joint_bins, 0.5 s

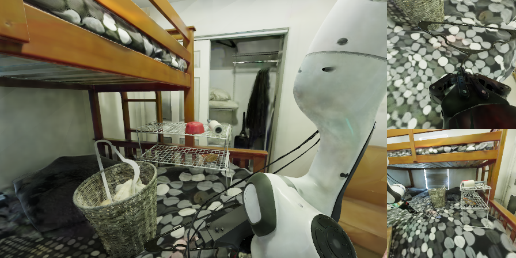R joints 64 11 -17 -153 -111 156 -28, 319 278 93, 59 1 -81, 4 -100 2, 8. Camera 67 517 556, 85 -49 -20, -51 -86 0

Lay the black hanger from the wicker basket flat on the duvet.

116 144 139 136 109 126 151 0
